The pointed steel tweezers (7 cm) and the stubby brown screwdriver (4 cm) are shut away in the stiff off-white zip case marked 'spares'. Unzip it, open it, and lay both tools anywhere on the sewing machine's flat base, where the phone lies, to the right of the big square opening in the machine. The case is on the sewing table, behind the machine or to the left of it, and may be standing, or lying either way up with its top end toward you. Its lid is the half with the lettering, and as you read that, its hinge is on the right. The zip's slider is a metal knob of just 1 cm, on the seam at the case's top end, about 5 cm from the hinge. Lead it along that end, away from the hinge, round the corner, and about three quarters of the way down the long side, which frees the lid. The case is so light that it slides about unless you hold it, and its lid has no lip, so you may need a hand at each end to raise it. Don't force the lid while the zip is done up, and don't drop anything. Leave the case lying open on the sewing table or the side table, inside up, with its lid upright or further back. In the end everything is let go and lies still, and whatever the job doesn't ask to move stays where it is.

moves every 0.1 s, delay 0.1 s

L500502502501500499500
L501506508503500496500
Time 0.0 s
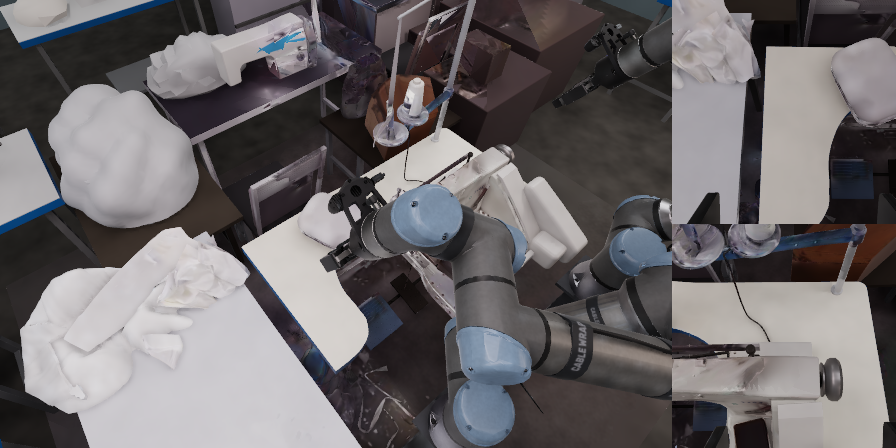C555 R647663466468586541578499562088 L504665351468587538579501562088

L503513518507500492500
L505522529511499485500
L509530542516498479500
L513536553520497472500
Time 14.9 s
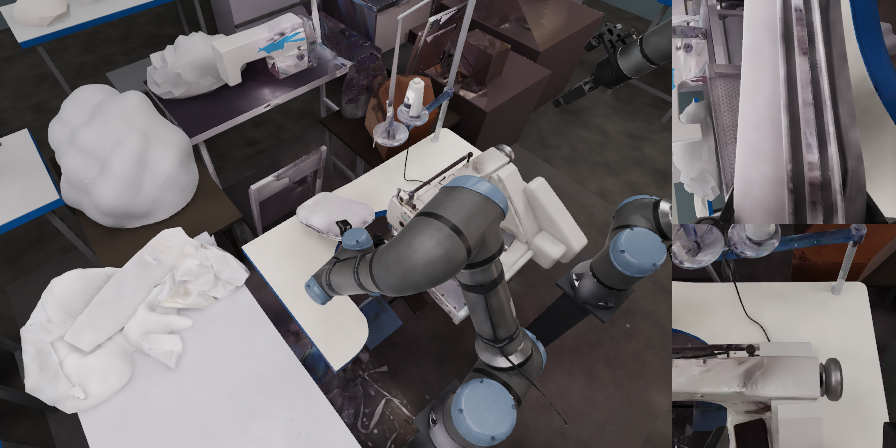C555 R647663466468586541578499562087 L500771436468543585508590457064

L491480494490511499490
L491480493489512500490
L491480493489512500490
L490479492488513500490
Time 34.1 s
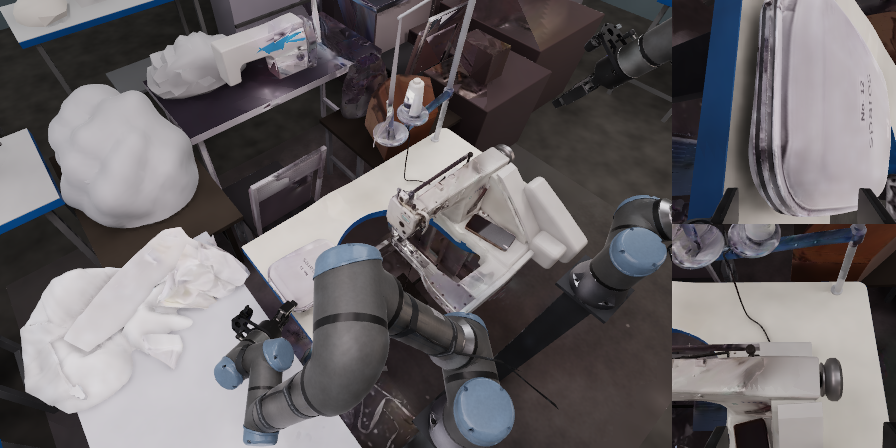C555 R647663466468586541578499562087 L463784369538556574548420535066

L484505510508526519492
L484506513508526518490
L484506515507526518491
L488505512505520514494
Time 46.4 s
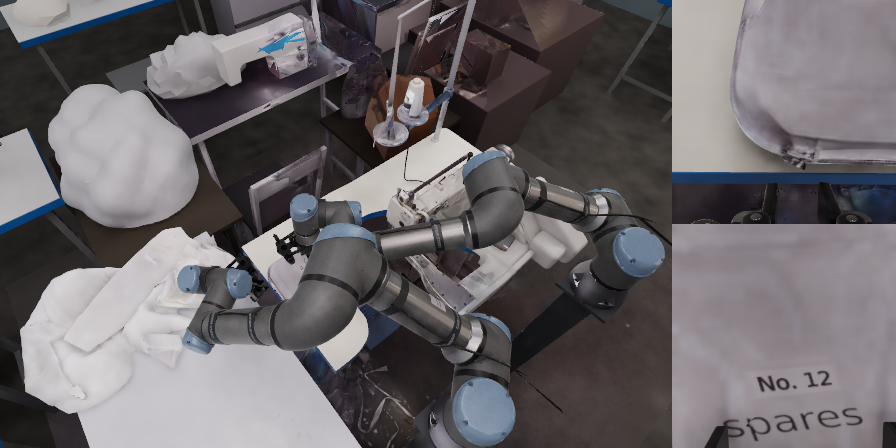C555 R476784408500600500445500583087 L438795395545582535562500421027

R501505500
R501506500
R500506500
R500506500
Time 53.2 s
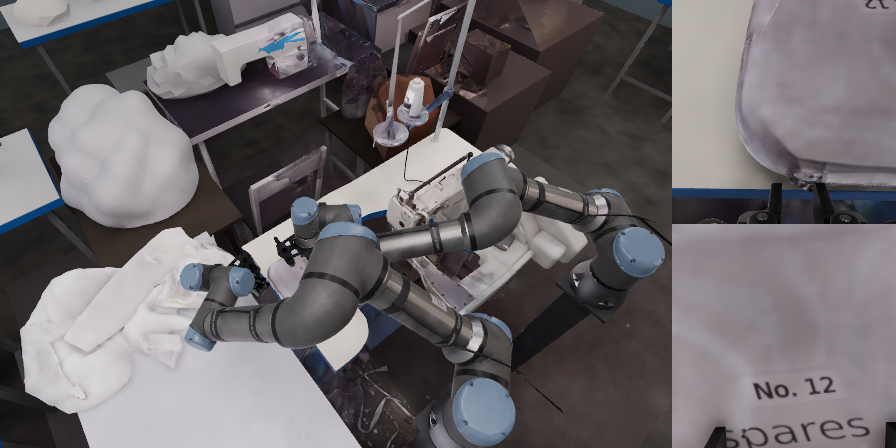C555 R476788408500600500445500583088 L439795398545582536562500422022

R502503500
R502503500
R502503500
R502503500
R502503500 L504500495
R502503500 L508500491
R502503500 L510500487500501500500
R502503500 L511498484
R502503500 L512498482500502501500
R502503500 L512498482
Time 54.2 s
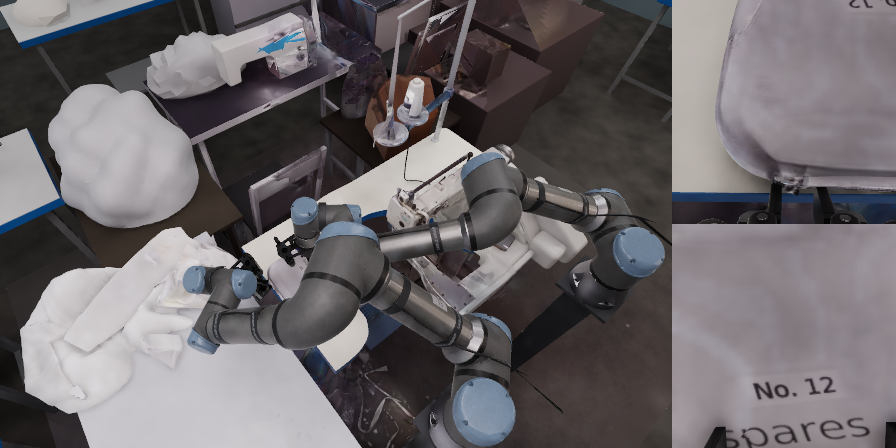C555 R476788408500600500445500583088 L442795395546581536562500421022

R502503500 L512498481
R502503500 L513498480
R502503500 L512497481500501500500
R502503500 L512497481
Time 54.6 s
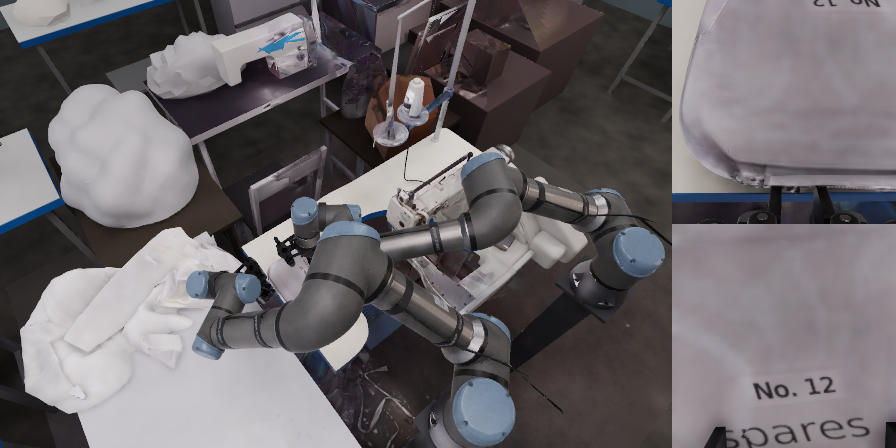C555 R476788408500600500445500583088 L446795391546582535561500420022

R502503500 L511497482
R502503500 L510498484
R502503500 L509498485
R502503500 L508498486
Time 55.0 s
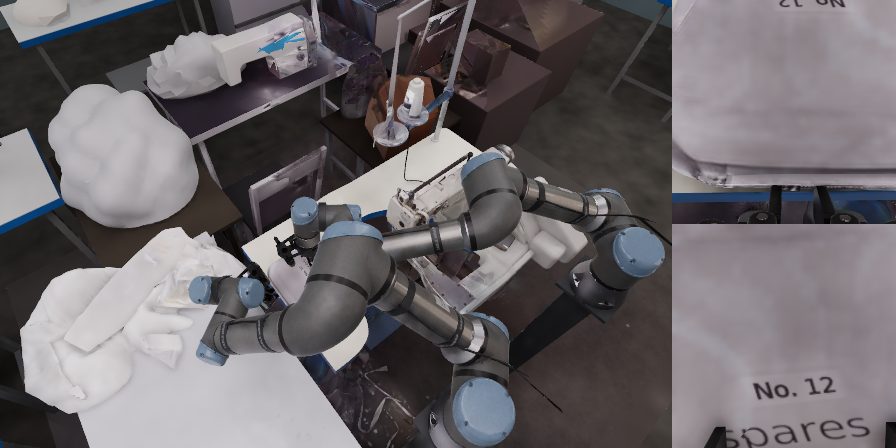C555 R476788408500600500445500583088 L448795387546581535560500420022

R502503500 L508498487
R502503500 L507498488
R502503500 L506498489
R502503500 L506498490500499501500
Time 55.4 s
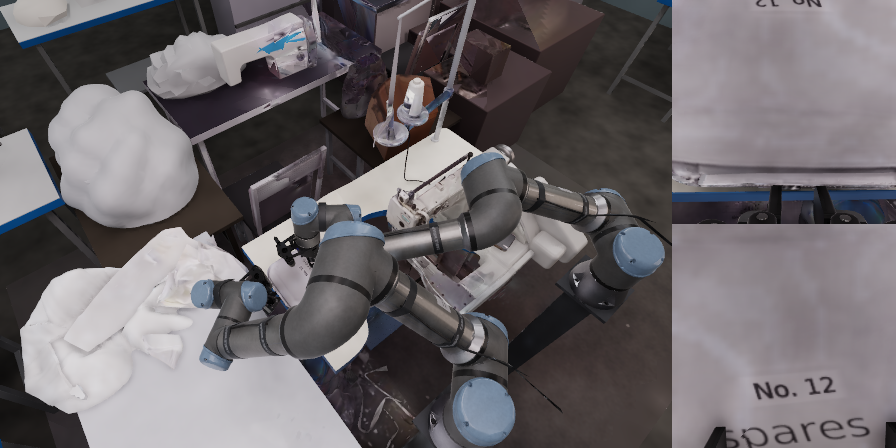C555 R476788408500600500445500583088 L450795384546581535560500420022

R502503500 L505498491
R502503500 L504498493
R502503500 L504498493
R502503500 L503498494
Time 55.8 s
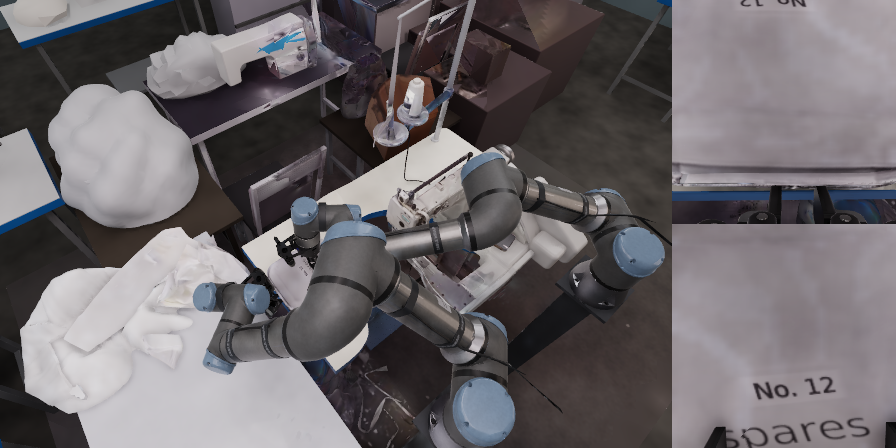C555 R476788408500600500445500583088 L452795382546582535561500420022

R502503500 L503498494500499500500
R502503500 L503498494
R502503500 L502498495
R502503500 L502498495
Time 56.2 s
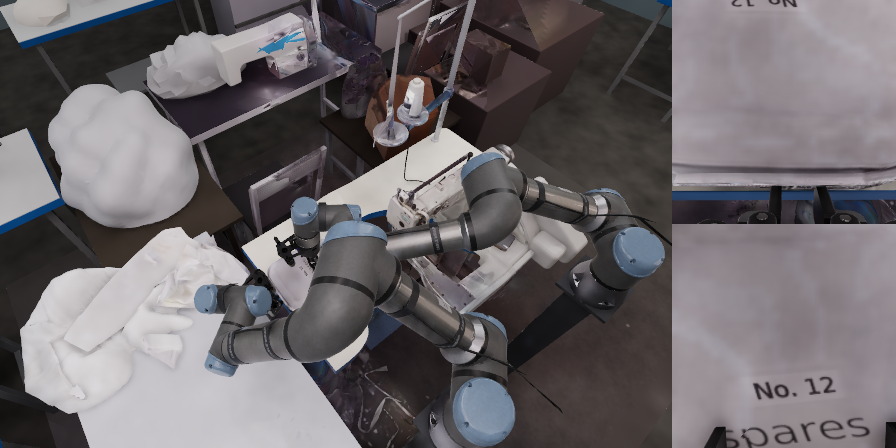C555 R476788408500600500445500583088 L453795381546582535561500421022

R502503500 L502498496
R502503500 L502498496500499500500
R502503500 L502498496
R502503500 L502498496
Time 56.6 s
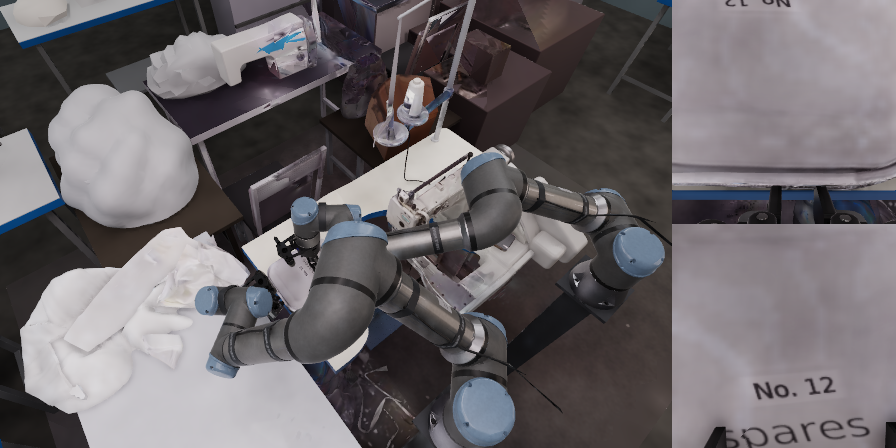C555 R476788408500600500445500583088 L453795380546582536561500421022

R502503500 L502498496
R502503500 L502498496500499500500
R502503500 L502498496
R502503500 L502498496
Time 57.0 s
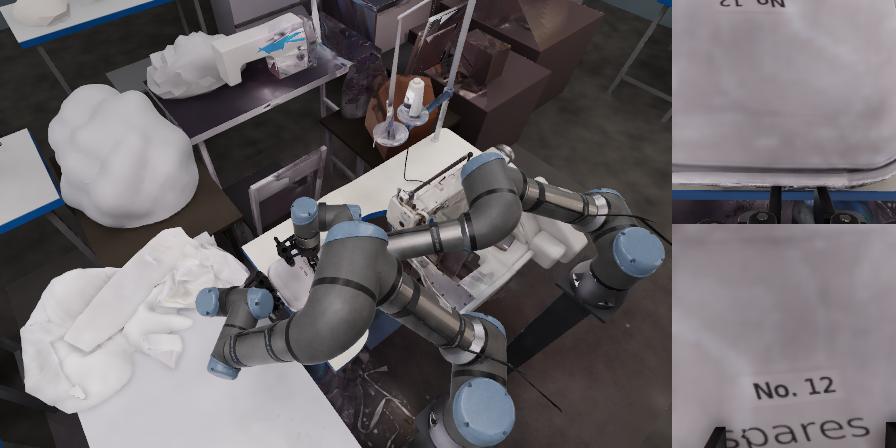C555 R476788408500600500445500583088 L454795380546581536562500421022

R502503500 L501498496500499500500
R502503500 L501498497
R502503500 L500498497
R502503500 L500498498
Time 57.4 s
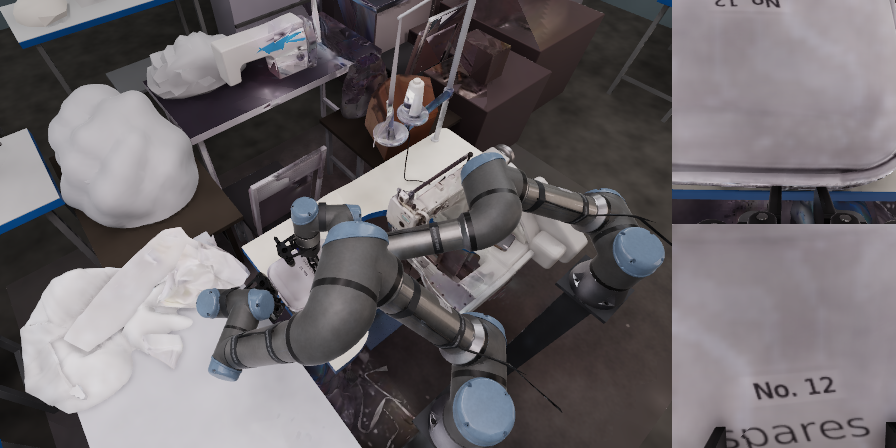C555 R476788408500600500445500583088 L454795379546581536562500422022

R502503500 L500498499
R502503500 L499498499
R502503500
R502503500
R502503500
R502503500
R502503500
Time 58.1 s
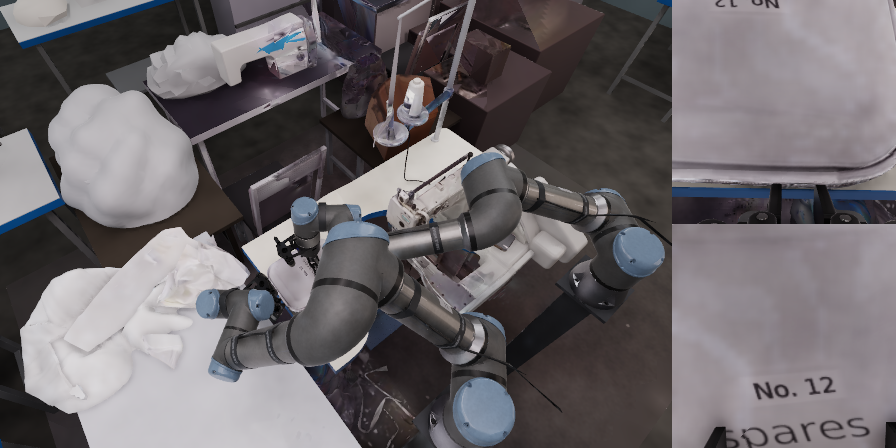C555 R476788408500600500445500583088 L454794378545581536562500422022

R502503500
R502503500
R502503500
R502503500 L504501496500499500500
R502503500 L508501491
R502503500 L511501487500496500500
R502503500 L514500484500494500500
R502503500 L514500483500492500500
R502503500 L515499484500489500500
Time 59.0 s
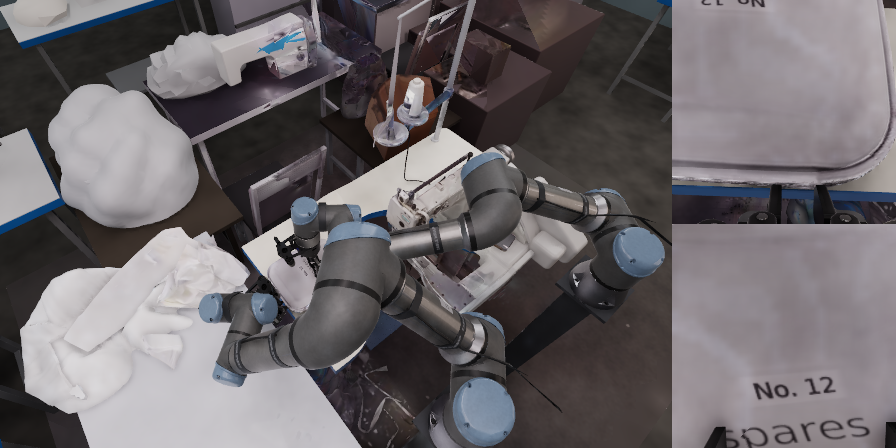C555 R476788408500600500445500583088 L457795375544581538565500424022

R502503500 L515499485500485500500
R502503500 L514499487500483500500
R502503500 L513500489500481500500
R502503500 L512500491500480500500
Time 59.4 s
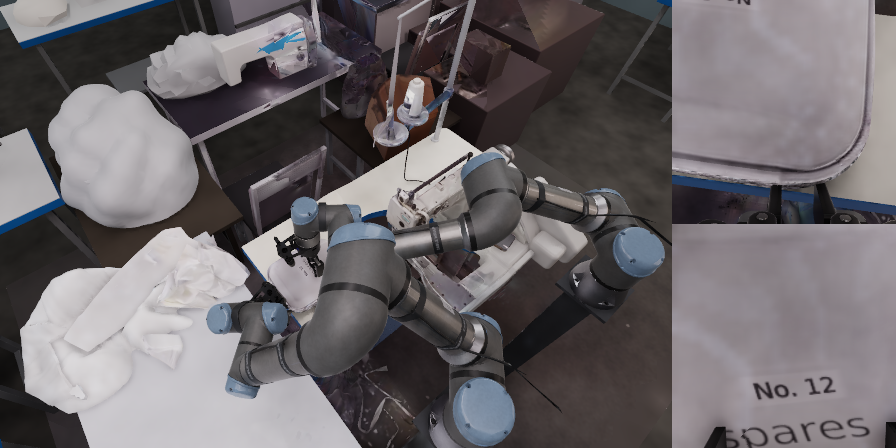C555 R476788408500600500445500583088 L460794372539581543574500433022

R502503500 L511500492500479500500
R502503500 L511500493500479500500
R502503500 L511499494500479500500
R502503500 L510499495500479500500
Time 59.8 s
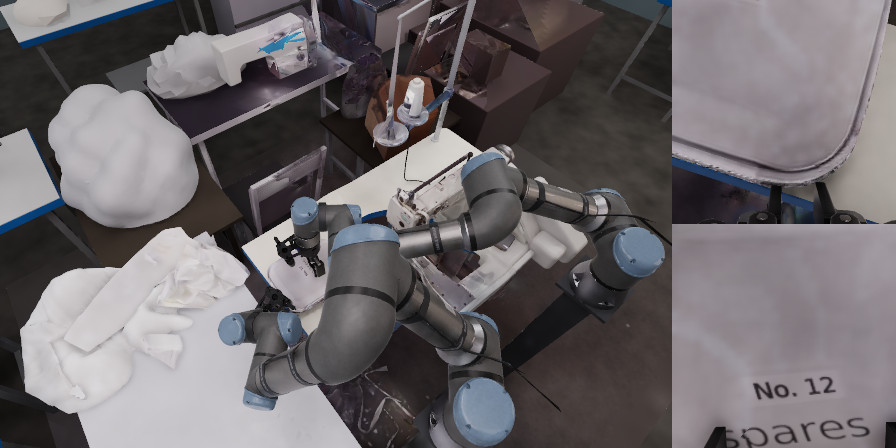C555 R476788408500600500445500583088 L463794370531582549584500446022

R502503500 L510499496500479500500
R502503500 L510499496500479500500
R502503500 L510499497500479500500
R502503500 L510499497500479500500
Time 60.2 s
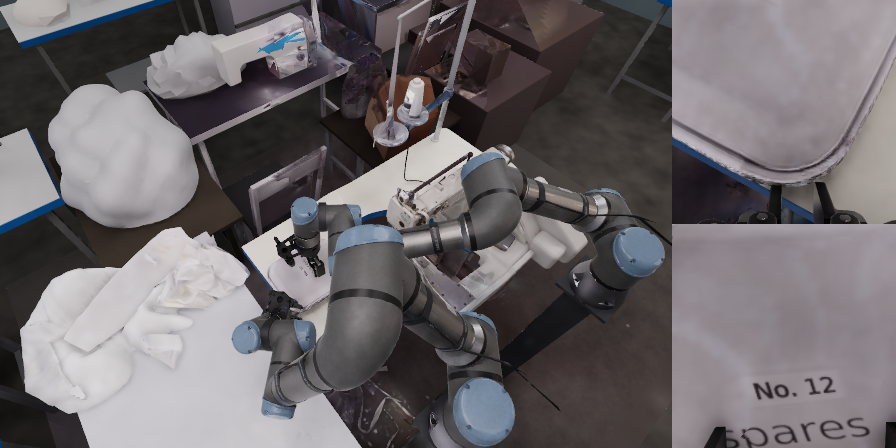C555 R476788408500600500445500583088 L465794369522582553592500462022

R502503500 L510499498500479500500
R502503500 L509500499500479500500
R502503500 L509500499500479500500
R502503500 L509500499500479500500
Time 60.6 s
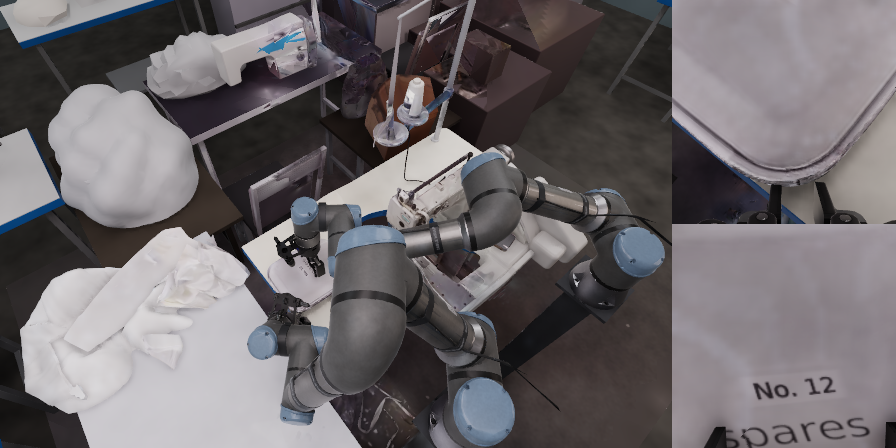C555 R476788408500600500445500583088 L468794369512582556598500479022

R502503500 L509499500500479500500
R502503500 L509499500500479500500
R502503500 L510499501500479500500
R502503500 L510500501500479500500
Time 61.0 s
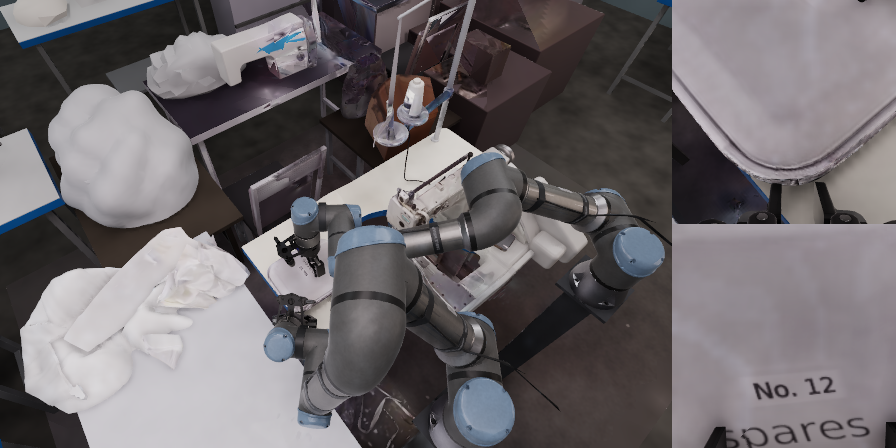C555 R476788408500600500445500583088 L469794369502582558600500496022

R502503500 L511501502500479500500
R502503500 L511501502500479500500
R502503500 L511501502500479500500
R502503500 L512501503500479499500
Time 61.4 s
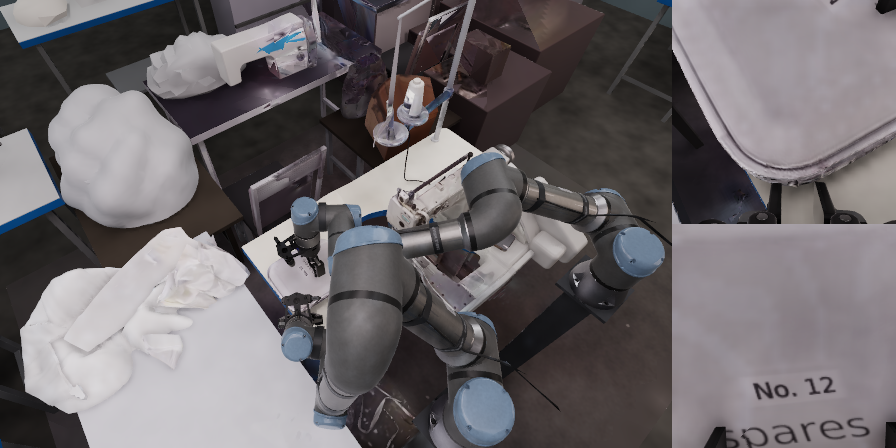C555 R476788408500600500445500583088 L472794369492582557599500514022

R502503500 L512501504500479499500
R502503500 L513501505500479499500
R502503500 L514501506500479500500
R502503500 L516501507500479500500
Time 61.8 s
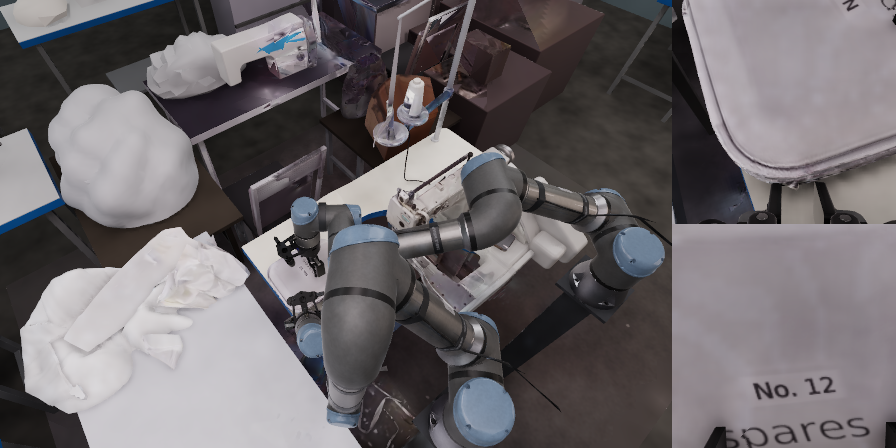C555 R476788408500600500445500583088 L474794370482582555595500531022

R502503500 L517501508500480500500
R502503500 L519500509501480499500
R502503500 L520500511501481498500
R502503500 L517500509501485498500
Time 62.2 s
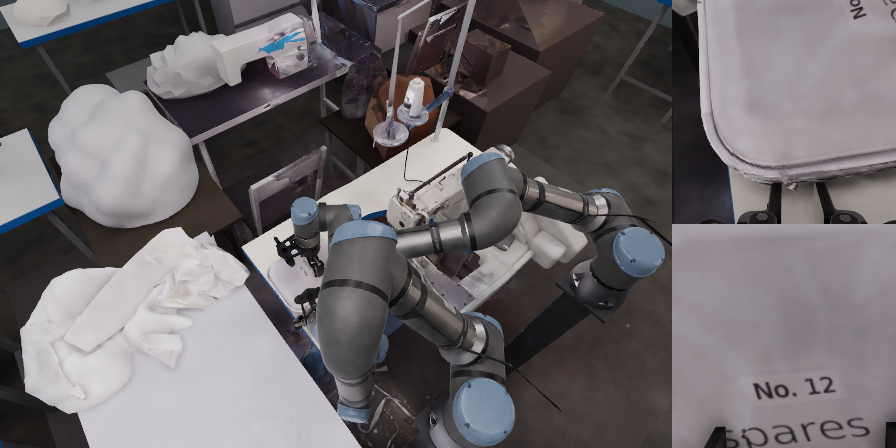C555 R476788408499600500445500583088 L478794372473582551588500547022

R502503500 L517500510502487496500
R502503500 L518500511503489495500
R502503500 L518501512504491494500
R502503500 L519501513505493493500
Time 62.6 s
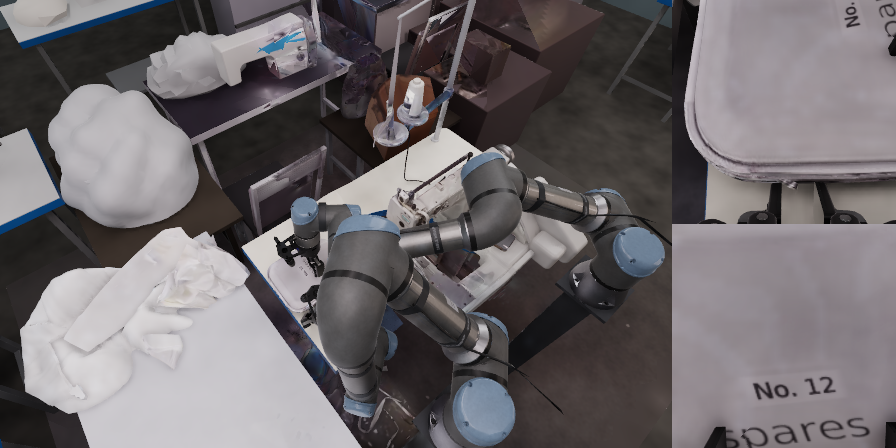C555 R476788408499600500445500584088 L482793374470582549583496556022

R502503500 L520501514505495492500
R502503500 L521501514505497492500
R502503500 L522500515506499492500
R502503500 L522500515506500492500
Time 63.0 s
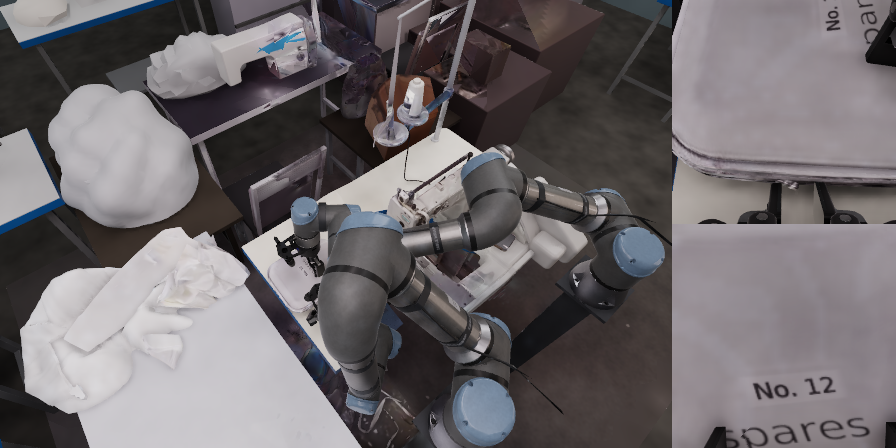C555 R476788408499600500445500584088 L486793378473581552580489559022

R502503500 L522500515506501492500
R502503500 L522500515506501492500
R502503500 L522500515506501491500
R502503500 L522500515506500492500
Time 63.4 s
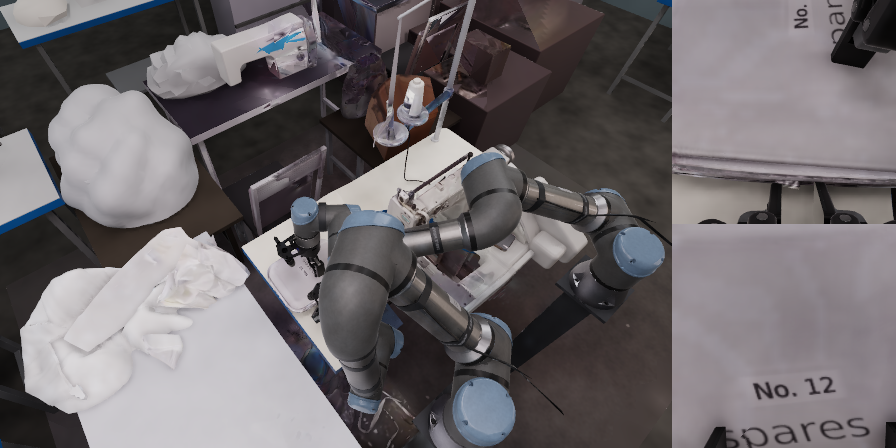C555 R476788408499600500445500584088 L491793381479580556579481558022

R502503500 L522500515506500491500
R502503500 L522500515506499492500
R502503500 L522500515505499492500
R502503500 L521500515505498492500
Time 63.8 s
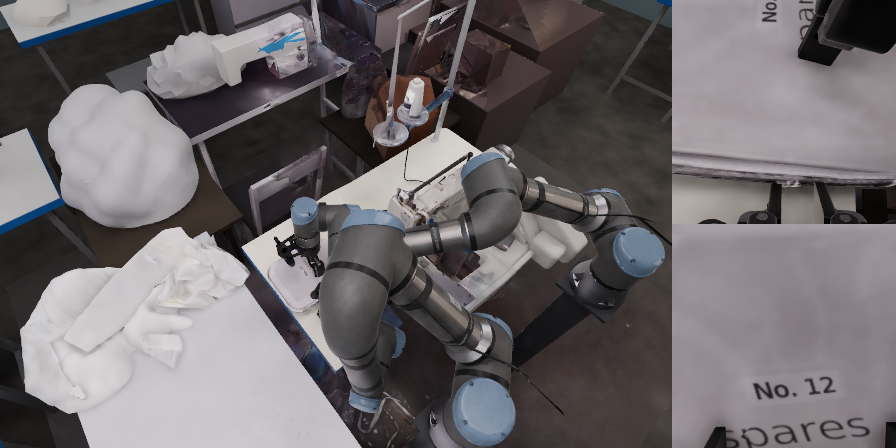C555 R476788408499600500445500584088 L496793385484578560577472557022

R502503500 L520500514505497492500
R502503500 L519500514505497493500
R502503500 L517500512505497494500
R502503500 L516500511504497494500
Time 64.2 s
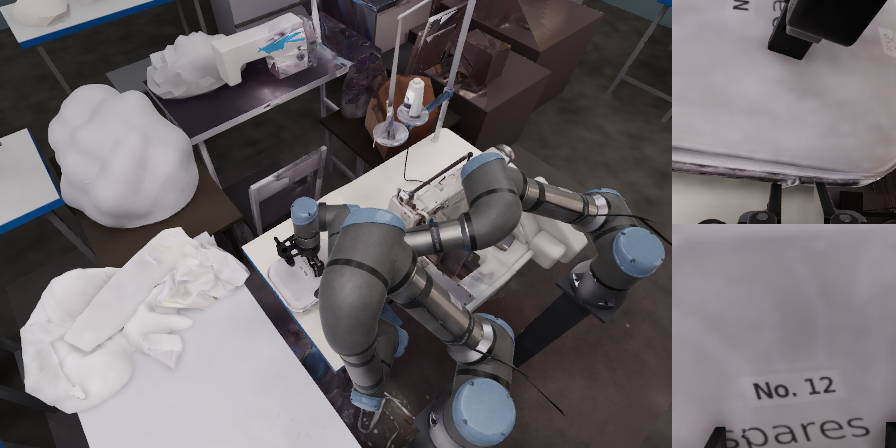C555 R476788408499600500445500584088 L500793388487577563574466558022

R502503500 L514500510504498495500
R502503500 L513500510504498495500
R502503500 L512501509503498496500
R502503500 L511501508503498496500
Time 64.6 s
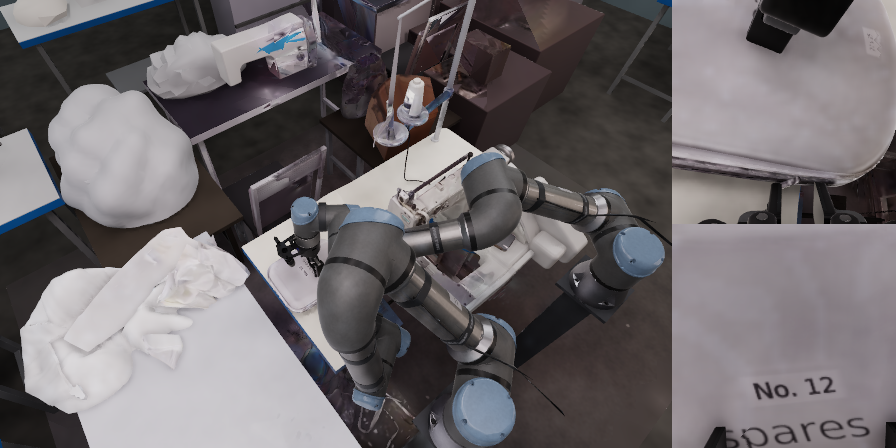C555 R476788408499600500445500584088 L503793390489575565571461558022

R502503500 L510501508503498497500
R502503500 L508501506502499497500
R502503500 L507500506502499497500
R502503500 L507500505
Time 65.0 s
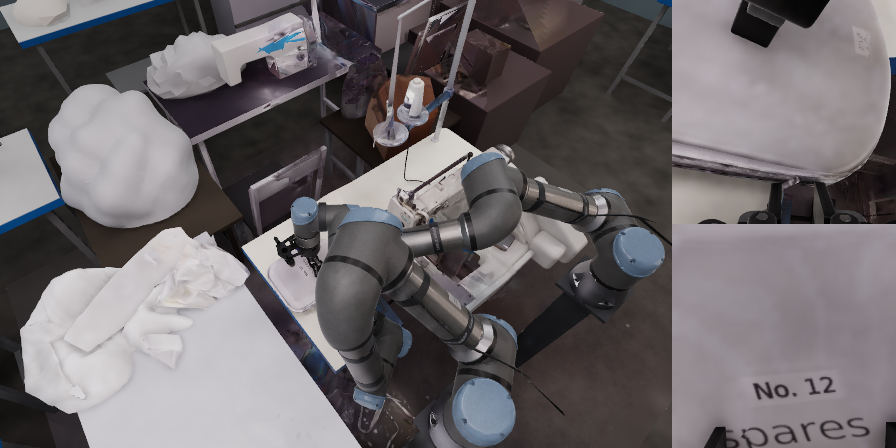C555 R476788408499600500445500584088 L505793392489574566569458558022

R502503500 L506500505
R502503500 L506500505
R502503500 L505501505501500499500
R502503500 L505501504
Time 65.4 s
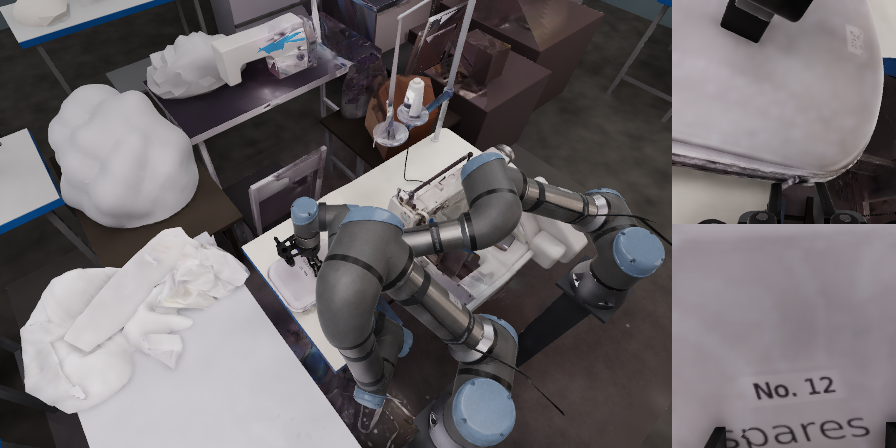C555 R476788408499600500445500584088 L506792393490574567569456558022

R502503500 L504501504501500499500
R502503500 L504501504
R502503500 L504501504501501498500
R502503500 L504501503
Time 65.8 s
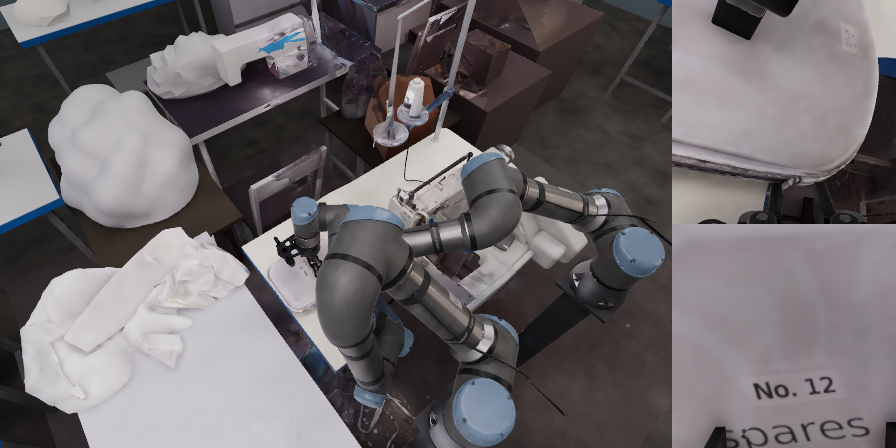C555 R476788408499600500445500584088 L507793394491573567568455558022

R502503500 L504500503
R502503500 L504500503
R502503500 L504500503501500499500
R502503500 L504500504
